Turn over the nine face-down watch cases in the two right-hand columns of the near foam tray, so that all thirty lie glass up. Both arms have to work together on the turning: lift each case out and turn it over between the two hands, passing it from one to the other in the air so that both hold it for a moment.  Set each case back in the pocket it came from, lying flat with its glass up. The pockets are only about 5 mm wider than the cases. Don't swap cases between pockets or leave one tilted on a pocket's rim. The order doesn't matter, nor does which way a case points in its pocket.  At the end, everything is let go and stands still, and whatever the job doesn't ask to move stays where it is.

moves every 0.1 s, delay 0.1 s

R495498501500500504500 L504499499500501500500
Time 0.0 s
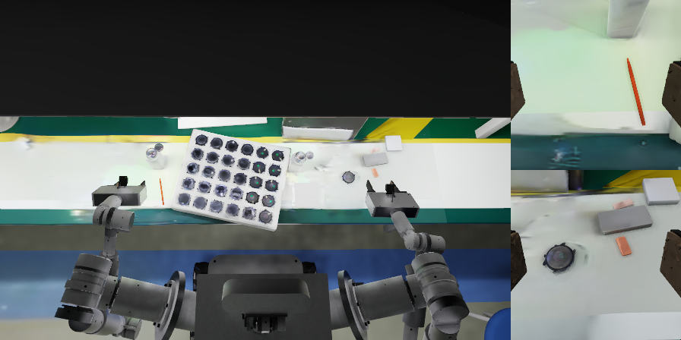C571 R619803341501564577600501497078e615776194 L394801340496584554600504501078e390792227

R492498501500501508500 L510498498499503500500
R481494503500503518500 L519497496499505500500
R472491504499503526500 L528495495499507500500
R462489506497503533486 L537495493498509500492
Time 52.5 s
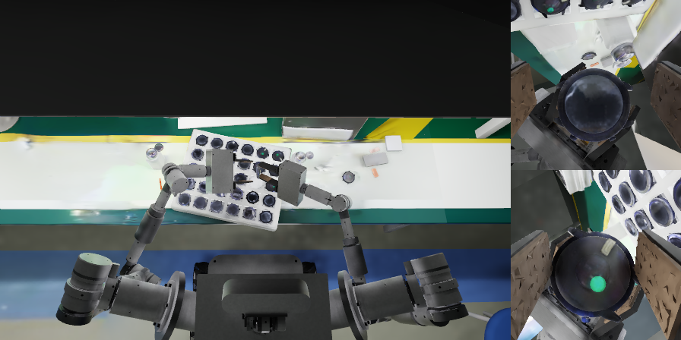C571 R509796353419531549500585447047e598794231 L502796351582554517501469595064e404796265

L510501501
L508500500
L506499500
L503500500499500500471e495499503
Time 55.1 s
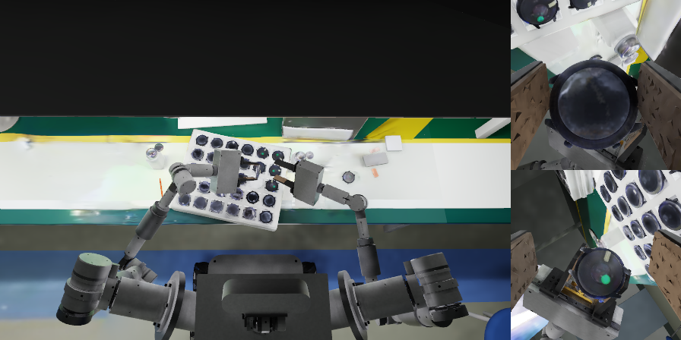C571 R526795353418530549500585447064e607794229 L506797351580558518518449584047e400794271

R551501501 L500507504528520514490
R546501501 L500508504530524515490
R536501501 L500509503532527516490
R527501501 L500510503533528517490e484487524
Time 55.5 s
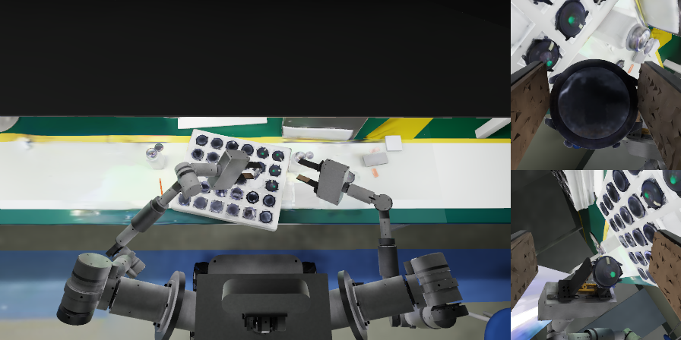C571 R546795353418530549500585447064e617793228 L506800352573565520554427542047e391790281

R515501500 L502512501532530518490e487485525
R504500499 L502513501531531518490
L502515500530531518490
L501515500528530518490
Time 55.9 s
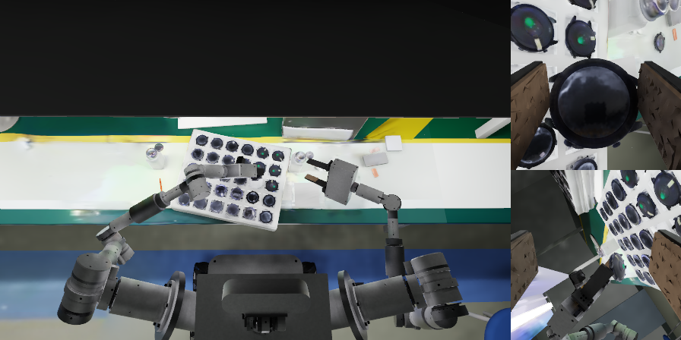C571 R552795353418530549500585447064e620793228 L507804352565572522576437484047e385784291

L502515498525529517490
L502515498522528515490
L502514499518524513490e500487516
L501514499516521512490e503490513
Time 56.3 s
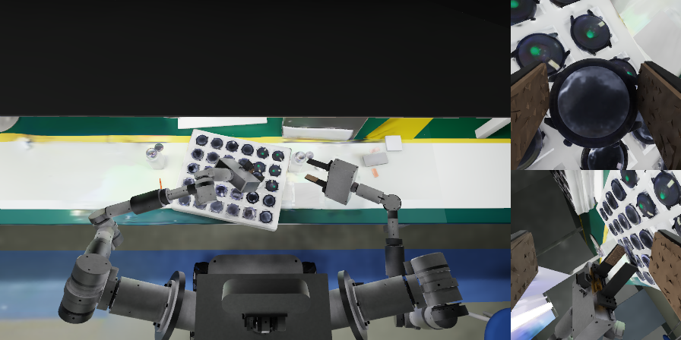C571 R552795353418530549500585447064e620793228 L508812352556579525565477428047e382775304

L501513498512516509490
L501512498509512507490
L500513499505506505490
L500515500502501502490
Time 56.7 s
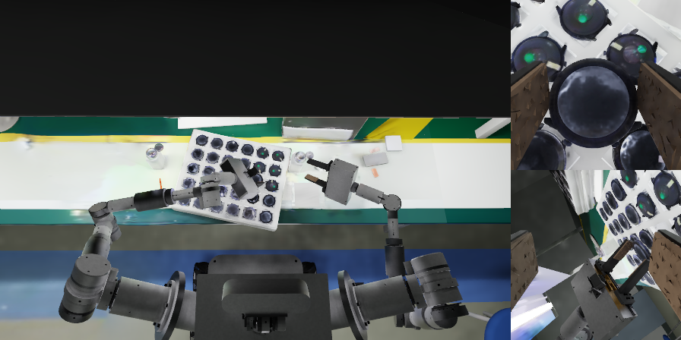C571 R552795353418530549500585447064e620793228 L508817351551582526549497413047e382771308

L500515500501498500490
L500514500500497500490
L500511500
L500507500500498500490
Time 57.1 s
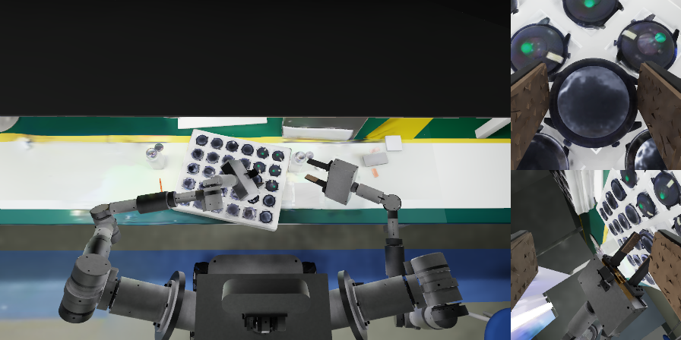C571 R552795353418530549500585447064e620793228 L508823352549582529551500414047e383773306

L500504500
hold
hold
hold
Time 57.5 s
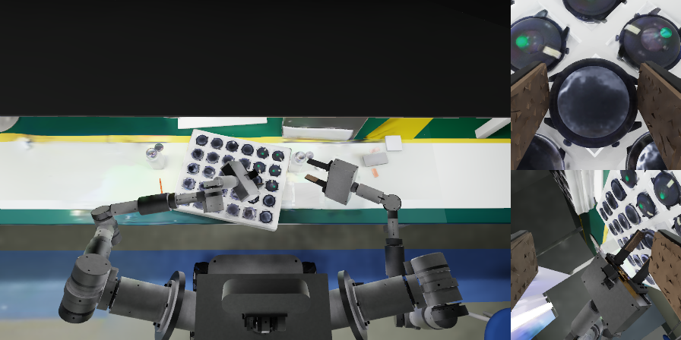C571 R552795353418530549500585447064e620793228 L508825352549582530552500415047e383774305

L500501500
L500502500
L501504500500499500490
L501507500500498500490
L500507500
L500507500500498500490
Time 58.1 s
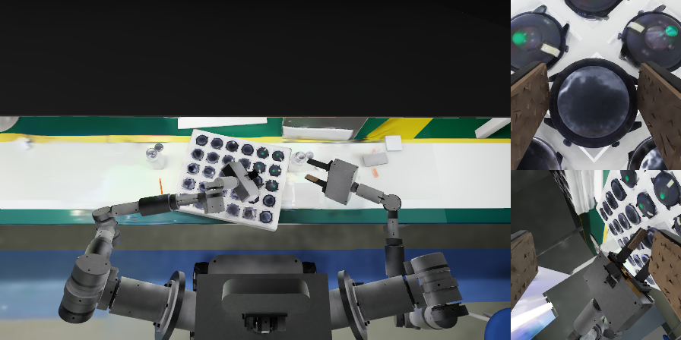C571 R552795353418530549500585447064e620793228 L508827352548582531553500415047e384775305

L500506500
L500504500
L500502500500499500514
L500501500500499500511
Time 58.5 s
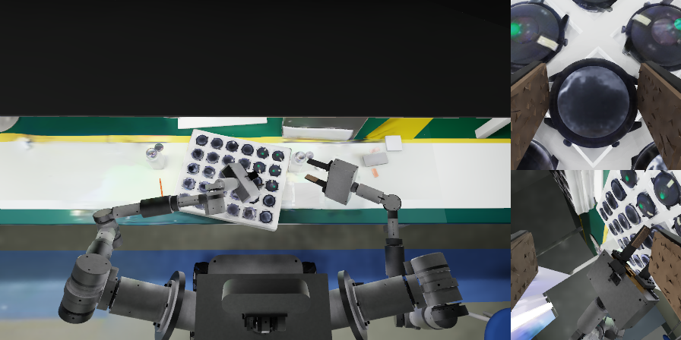C571 R552795353418530549500585447064e620793228 L508829352548582531555500416047e384775304

hold
hold
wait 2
L501494500
L502487500
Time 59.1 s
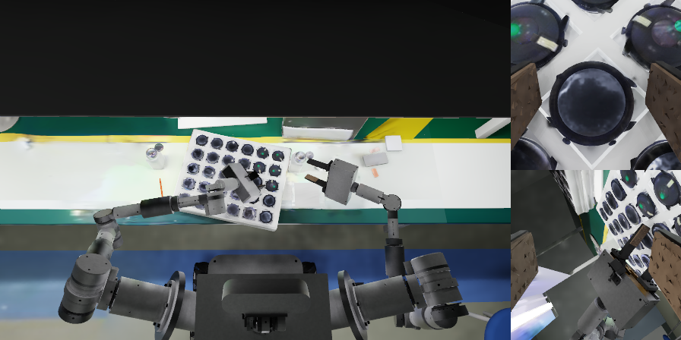C571 R552795353418530549500585447064e620793227 L508829352548582532555500417058e385776304

L509479498500502500500
L516473496500504500500
L523479495500505500491
L527488494500505500491
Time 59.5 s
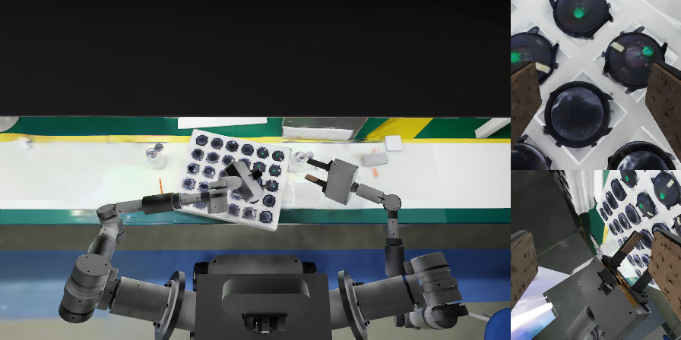C571 R552795353418530549500585447064e620793227 L513821351548582530552500415055e388774307

L526493494501505500500
L523498494501505500500
L514504496500502500500e512505497
L507507498500499500500e507508493
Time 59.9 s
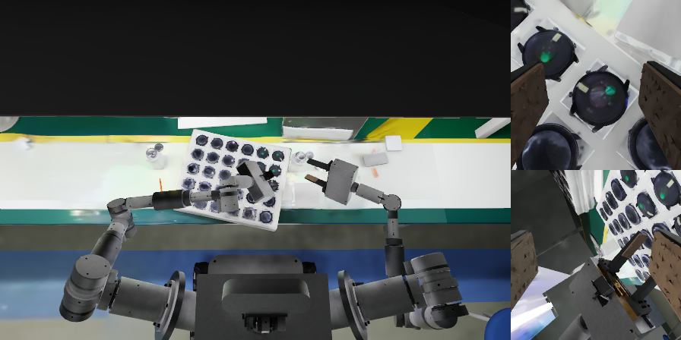C571 R552795353418530549500585447064e620793227 L523818348550582527547501412050e396773311

L503512499500497499500
L500515500500496500500
L499513500500497500500
L500509499500498500500
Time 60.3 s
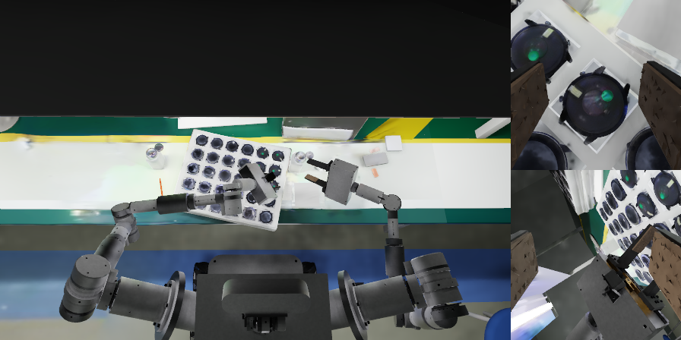C571 R552795353418530549500585447064e620793227 L524823348549582529550501413050e398775308

L500505500
hold
hold
hold
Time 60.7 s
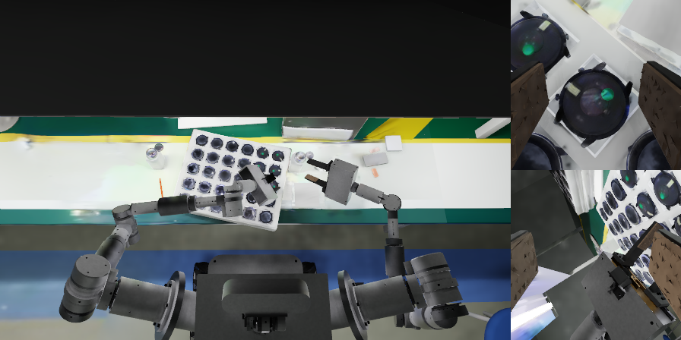C571 R552795353418530549500585447064e620793227 L524825348549582530551501414050e398776307

hold
L500502500
L501503500500499500500
L501506500500498500500
L501508500500498500500
L500509500499498500500
L500509500500497500500
